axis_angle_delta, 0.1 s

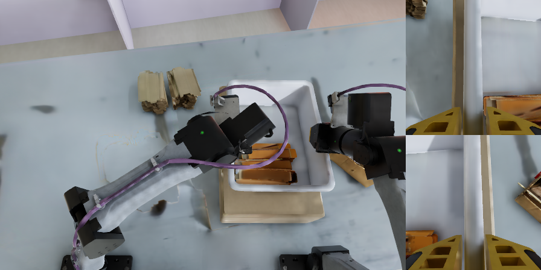R 301 -290 263, 57 5 -82, -3 -100 -8, 15. L 300 -64 265, 58 -16 -80, -2 -98 18, 15. Camera 3 -1 858, 45 1 -89, 0 -100 -1

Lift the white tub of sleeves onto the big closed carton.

right position: 0.0 0.1 -1.4; rotation: 0.57 0.82 0.08 0.6; gripper: 0.0
left position: 0.0 -0.2 -1.3; rotation: -0.22 0.66 0.72 0.7; gripper: 0.0
